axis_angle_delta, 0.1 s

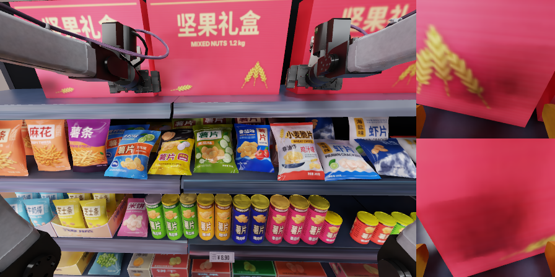R 485 -312 44, 93 -28 -23, -28 -96 0, 93. L 462 249 44, 94 23 -24, 24 -97 -1, 93. Camera -132 -7 111, 91 5 -40, 4 -100 -2

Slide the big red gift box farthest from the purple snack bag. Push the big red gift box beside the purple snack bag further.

right position: -0.1 0.1 -0.2; rotation: -0.04 0.95 0.31 0.8
left position: 0.0 0.0 0.0
